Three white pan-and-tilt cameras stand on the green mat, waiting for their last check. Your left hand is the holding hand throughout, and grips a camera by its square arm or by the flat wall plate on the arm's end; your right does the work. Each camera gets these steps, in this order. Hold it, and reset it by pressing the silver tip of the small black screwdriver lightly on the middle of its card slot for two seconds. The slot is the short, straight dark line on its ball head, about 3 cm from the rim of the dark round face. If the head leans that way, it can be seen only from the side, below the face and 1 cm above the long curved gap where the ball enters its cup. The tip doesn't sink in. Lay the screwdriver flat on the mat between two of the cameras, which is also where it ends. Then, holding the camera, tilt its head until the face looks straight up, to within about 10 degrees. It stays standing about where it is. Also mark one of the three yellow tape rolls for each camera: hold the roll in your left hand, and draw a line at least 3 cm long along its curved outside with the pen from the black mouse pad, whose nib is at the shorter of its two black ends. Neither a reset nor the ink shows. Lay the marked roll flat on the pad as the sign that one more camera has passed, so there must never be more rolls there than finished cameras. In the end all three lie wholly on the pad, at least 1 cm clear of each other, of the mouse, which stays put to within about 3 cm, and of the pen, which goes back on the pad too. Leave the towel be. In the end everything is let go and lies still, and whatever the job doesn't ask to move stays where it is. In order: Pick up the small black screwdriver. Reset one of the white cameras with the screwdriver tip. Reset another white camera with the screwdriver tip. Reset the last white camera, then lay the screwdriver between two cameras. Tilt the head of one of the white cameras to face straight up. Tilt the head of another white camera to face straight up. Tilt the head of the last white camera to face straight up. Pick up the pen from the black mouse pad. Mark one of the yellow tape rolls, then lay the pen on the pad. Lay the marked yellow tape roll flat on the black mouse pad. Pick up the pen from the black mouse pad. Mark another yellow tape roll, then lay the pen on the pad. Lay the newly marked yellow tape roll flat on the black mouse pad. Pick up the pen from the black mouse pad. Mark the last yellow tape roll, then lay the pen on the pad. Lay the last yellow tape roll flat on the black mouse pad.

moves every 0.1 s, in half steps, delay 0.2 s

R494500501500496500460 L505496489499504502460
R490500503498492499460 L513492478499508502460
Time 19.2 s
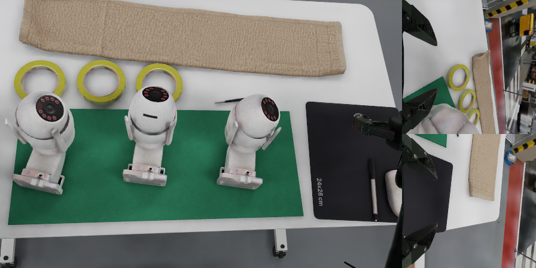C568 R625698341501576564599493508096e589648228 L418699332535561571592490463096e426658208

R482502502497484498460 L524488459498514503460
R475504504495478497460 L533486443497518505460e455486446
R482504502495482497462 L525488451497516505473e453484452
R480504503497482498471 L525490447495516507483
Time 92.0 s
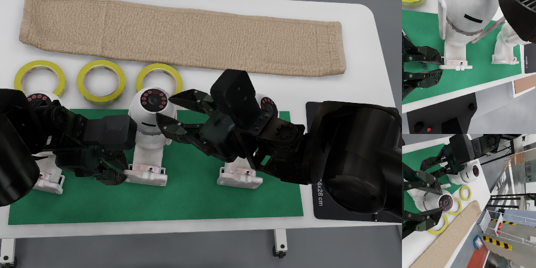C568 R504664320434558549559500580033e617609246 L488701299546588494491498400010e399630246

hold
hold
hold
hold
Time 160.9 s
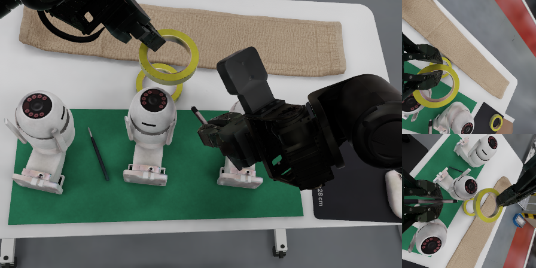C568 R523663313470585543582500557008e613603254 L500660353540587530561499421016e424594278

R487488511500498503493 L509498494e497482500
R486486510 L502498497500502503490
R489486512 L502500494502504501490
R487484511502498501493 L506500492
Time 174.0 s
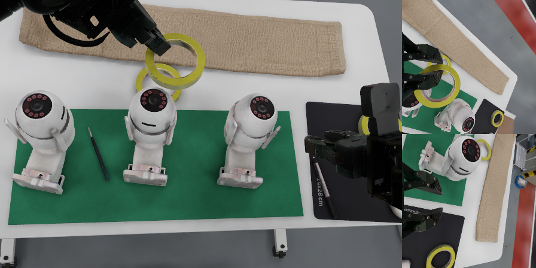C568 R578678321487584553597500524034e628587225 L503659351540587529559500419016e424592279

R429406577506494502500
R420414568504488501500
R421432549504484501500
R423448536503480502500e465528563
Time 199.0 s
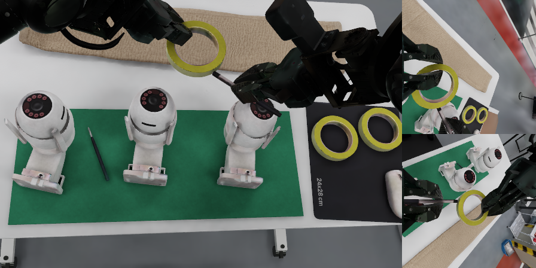C568 R536658331451583526550503586008e615596254 L513656357552577538558501418017e423598277

R526498540504476498493 L503502495
R523498541504474498493 L502502497
R513498536501474498492
R514498539501476498492 L502502497
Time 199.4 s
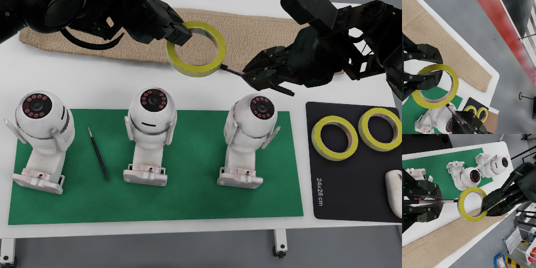C568 R540658337447583516532502595008e614594256 L513656357552577537558501418017e423598277

R506498526503484500492
R504496525503488500492 L502502497
R501496520500486500492
R501496523502486501492
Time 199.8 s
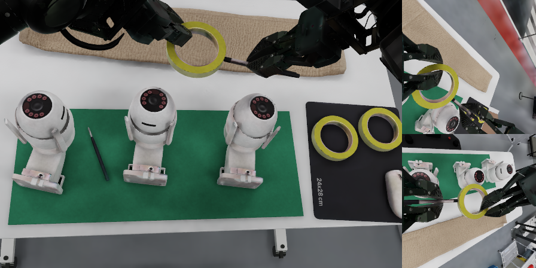C568 R542658342446583509519502598009e611594260 L513657357552577537557500418017e423598277

R501496520503488500492
R500496517503488500492
R498496516502488501492
R497496518502488501492
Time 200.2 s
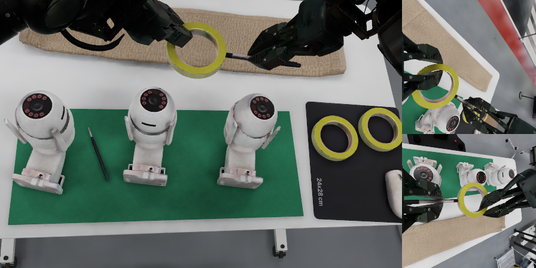C568 R542658345445583504509501600009e608594263 L513657357552577537557500418017e423598277

R496498512500492500492
R497498508
R498498503
R497496500
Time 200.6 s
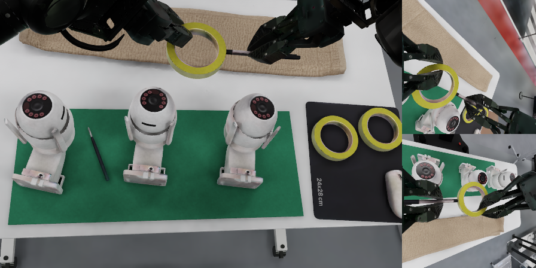C568 R542657347445583501504502600009e606595266 L513657357552577537557500418017e423598277

R497496500
R497496500
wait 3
R507500500
R516502502502502501492
R536514498500512503492
R553530494498520503492
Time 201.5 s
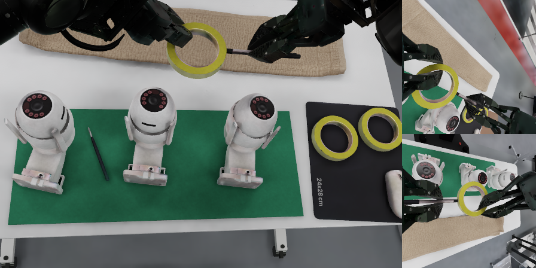C568 R543657348444583502504500600009e607595264 L513657356553577537557500418017e423598277

R565546487498528503492 L498500503
R565552485498532506492 L498500503
R549542483497524505492
R549544483496524502492
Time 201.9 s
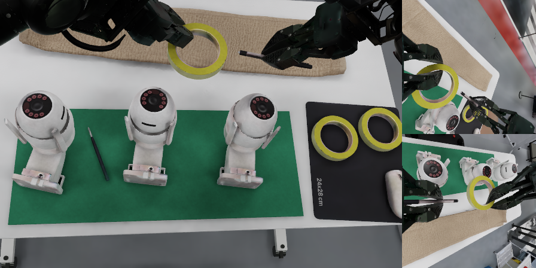C568 R552663347442580513521500598009e612596258 L514657356553577537557500418017e423598277

R549548486499530504492
R549546483497526505492
R551544477495524504492
R555542478498528503492
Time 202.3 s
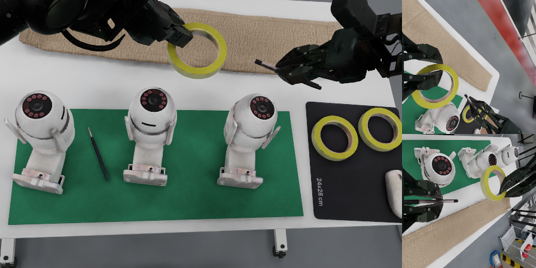C568 R561671345442579522538502592009e618597250 L513657357553577537557500418017e423598277

R557544474496526502492
R558542470497524500492
R562538468497524500492
R571542462494526501492
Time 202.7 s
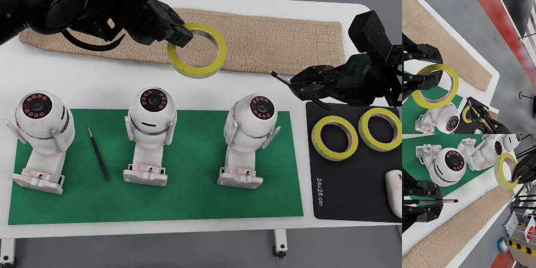C568 R570677342445577533554503584009e622597242 L513657357553577537557500418017e423598277

R545530475496516499492
R544530472496514499492
R552534468497520500492
R573544459494526498492
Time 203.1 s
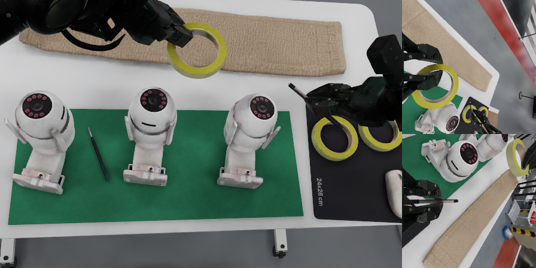C568 R579682338449576539565504576009e625595235 L513657357553577537557500418017e423598277

R549534466494516498492
R548532467496516499492
R556534466496522499492
R573544456494526498492
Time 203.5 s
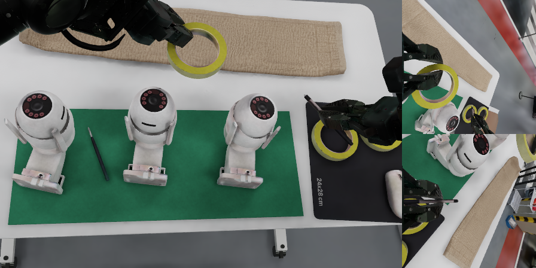C568 R589687333454577545575505566009e627593230 L513657357553577537557500418017e423598277

R548530467496516499492
R548532463494516498492
R558530463497524498492
R568536452495526497492
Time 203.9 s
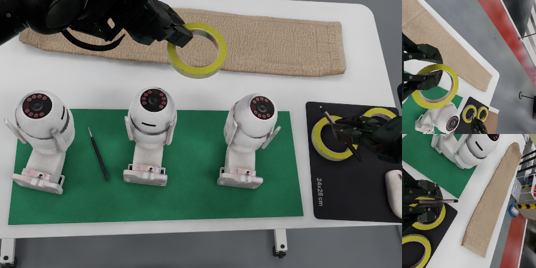C568 R599692328461577550583506555009e628591225 L513657357553577537557500418017e423598277

R564534447493528495492
R564528445493530495492
R551522448495524497492
R553520447495526494492
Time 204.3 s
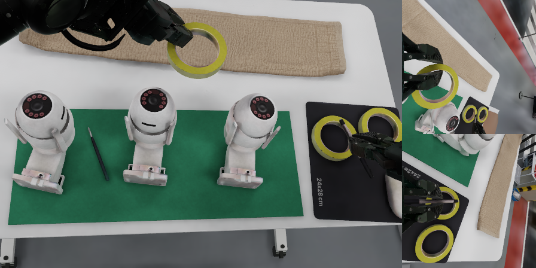C568 R611697320474579556593505536009e629587221 L513657357553577537557500418017e423598277

R555520443495530494492
R545518451495522494492
R538526456495518497492
R533532464497518498492
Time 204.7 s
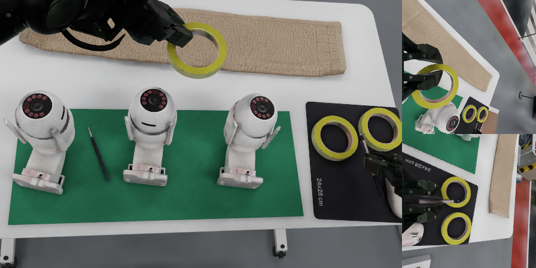C568 R620700312487581558598502519008e630583217 L513657357553577537557500418017e423598277

R529534462495514497492e499496504
R517532476495508497492e500504510
R512532484
R508530489
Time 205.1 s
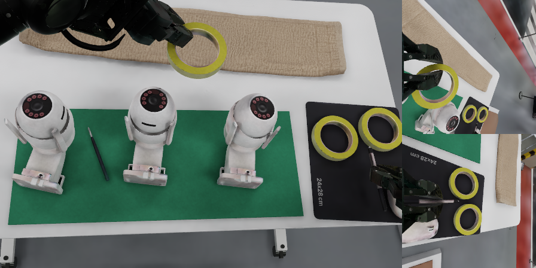C568 R625704308494581558600501509008e630583217 L513657357553577537557500418017e423598277

R510524490
R506524487
R505516489
R504516491
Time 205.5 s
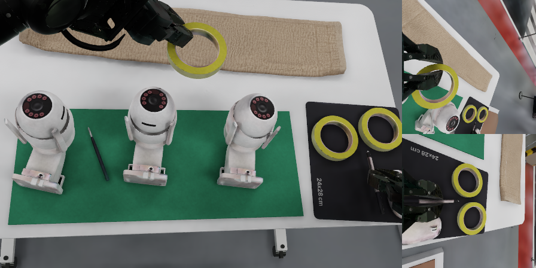C568 R625708307495581558600501509008e630585218 L513657357553577537557500418017e423598277

R506518492
R504522491
R505518489
R505512489
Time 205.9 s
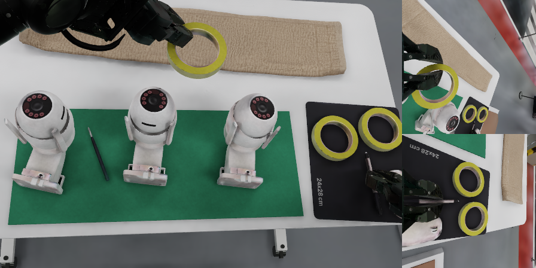C568 R625711307495581558600501509008e630587219 L513657357553577537557500418017e423598277

R504508491
R504506491
R504506491
R505504493
R503502495
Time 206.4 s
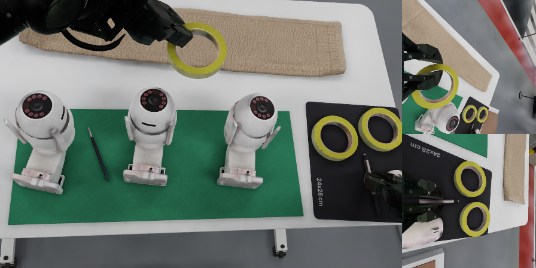C568 R626712307494582557600501509008e629588219 L513657357553577537557500418017e423598277

R503502495
R503502495
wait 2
R501502498500502500514
R501502498500502500511
R498500499500502500508
R496500499
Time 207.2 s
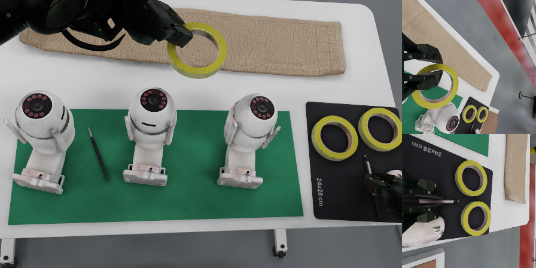C568 R627712306495582557600500508016e629588219 L513657357553577537557500418017e423598277

R494500501
R496500502
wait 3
R496496502
R497494500
R499476502
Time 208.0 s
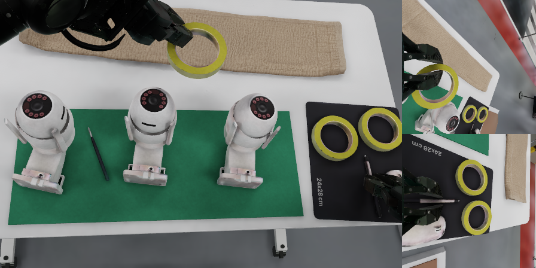C568 R626712306496582557600500508018e630587218 L513657357552577537557500418017e423598277

R505458503
R497434518
R485422524504498498500
R462418537504496498516
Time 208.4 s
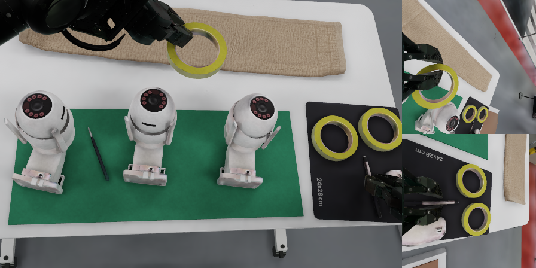C568 R624707305495583556600501508018e630583217 L513657357552577537557500418017e423598277

R446422542501496498516
R423422553503494500513
R420424558504494501505
R411426560504494501500
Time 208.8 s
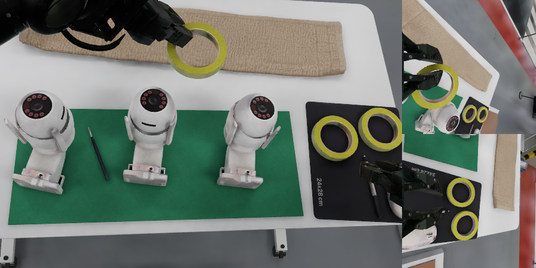C568 R613693311494583555599500511032e630579216 L513657357552577537557500418017e423598277

R411428560503494500500
R408426560504494501500
R410424561504494501500
R408426560504492501500
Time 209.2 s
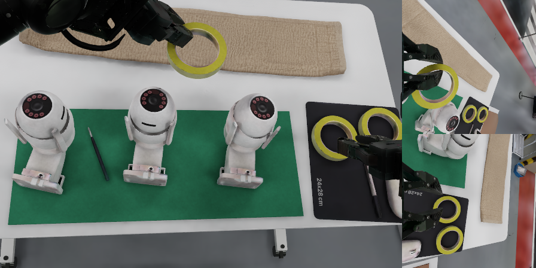C568 R596681320492584554599500514033e629582220 L513657357552577537557500418017e423598277

R407426562504492501500
R408428560503494502500
R407426562503494502500
R419438553504492501500
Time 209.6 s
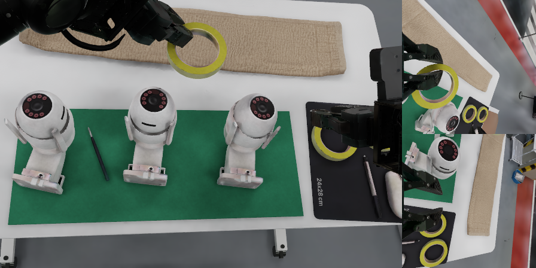C568 R577669329490584553598500519033e627590231 L513657357552577537557500418017e423598277

R430450544503490502500
R440458536502490501500e467534557
R462468529502494501500e477526540
R454474526500490503500
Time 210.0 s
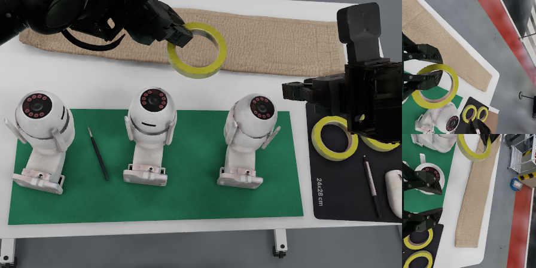C568 R561659337485584552596500527033e621598244 L513657357552577537557500418017e423598277

R450476526498486499500
R434470531500482500500
R457478523500488500500
R457478523500488500500
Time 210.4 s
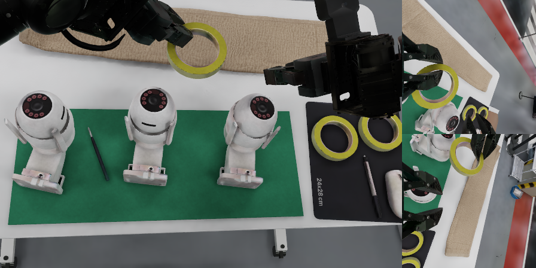C568 R552656340481585549593500536033e615601253 L513657357552577537557500418017e423598277

R448478525498484499500
R432472530500482500500
R457478523500490500500
R459482527500490500500
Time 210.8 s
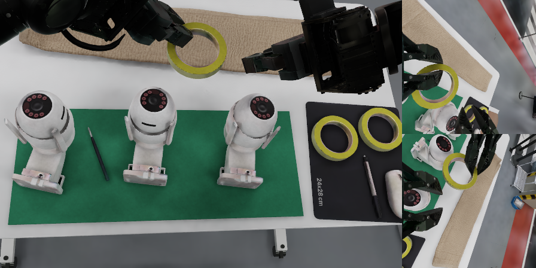C568 R541653344476586545589501546033e607601262 L513657357552577537557500418017e423598277

R454486534498486499500
R447482533498486499500
R460494533501492498500e468470531
R474504530e481472521
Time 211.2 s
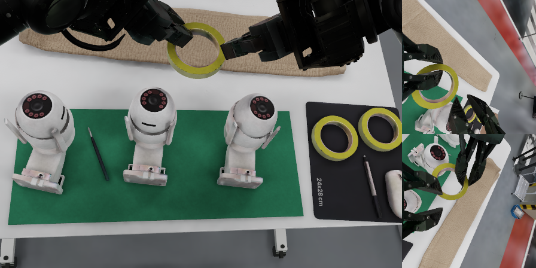C568 R531651349472587541584501554033e599599270 L513657357552577537557500418017e423598277

R489510526500498497500
R493504517
R498506513
R502510511
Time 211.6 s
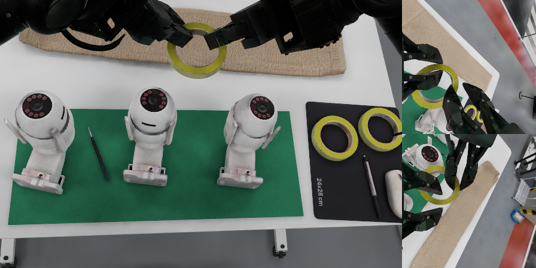C568 R526653353471587540582501557033e595595274 L513657357552577537557500418017e423598277

R501514508e507488497
R501514506e508486499
R508508506
R507508507
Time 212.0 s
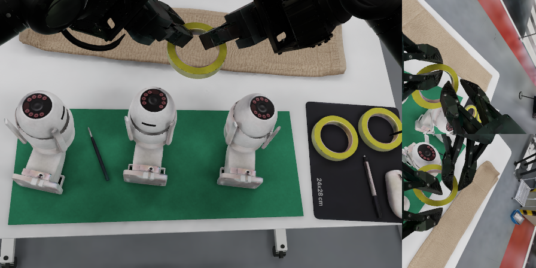C568 R525656354471587540582501557033e594595275 L513657357552577537557500418017e423598277

R505510506
R507508505501500498467
R505500503501500498467
R505496503502502501475
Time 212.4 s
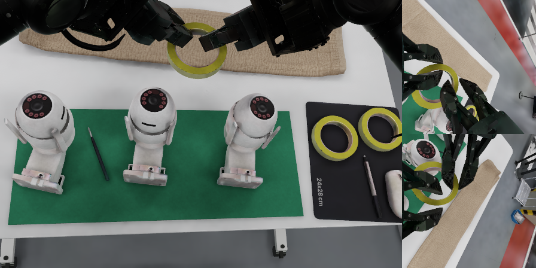C568 R525658354471587540582501557025e594595275 L513657357552577537557500418017e423598277

R503496502502502501484
R503496502502502501484
R503496502500500500484
R502496501
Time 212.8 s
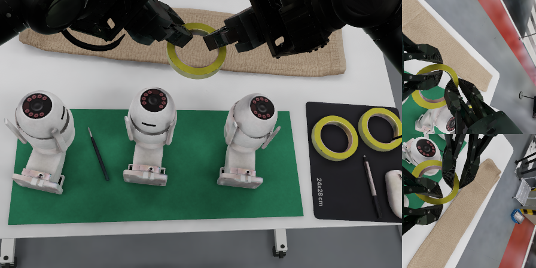C568 R526658354472587541582500557016e595595274 L513657357552577537557500418017e423598277

R500496503
hold
hold
hold
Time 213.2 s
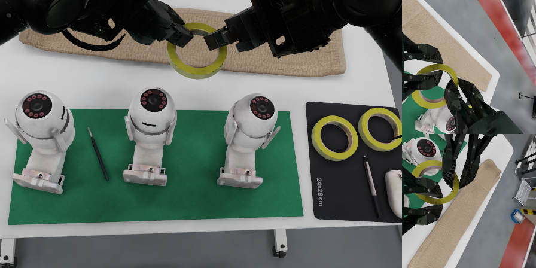C568 R526657354472587541582500557016e595595274 L513657357553577537557500418017e423598277

L498500499500502500518
L498500499500502500518
L498502499499500502516
L501502498499500502507
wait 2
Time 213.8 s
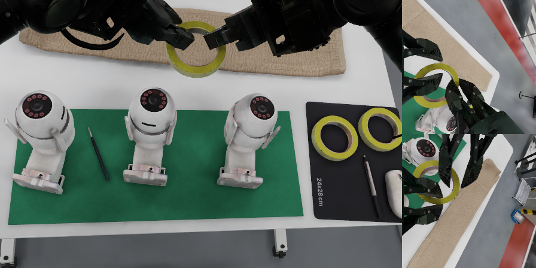C568 R526657354472587541582500557016e594595274 L513657357552577537557500418033e423598277

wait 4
L497486498
L495474497
R507500497 L481454496
R511500495500502500490 L465446497
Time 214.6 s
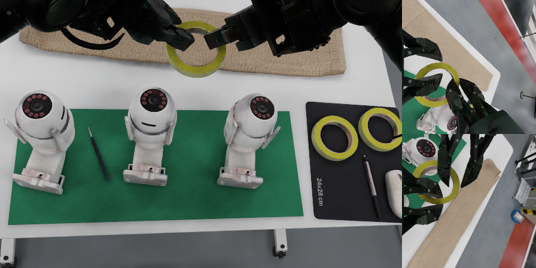C568 R526657354472587541582500557016e595595274 L513655356552577536557500418033e422597277

R535498485500504503490 L462458502
R553496474499506504490 L471476499
R571496469499510502490 L476488495
R571496469499508502490 L480488498
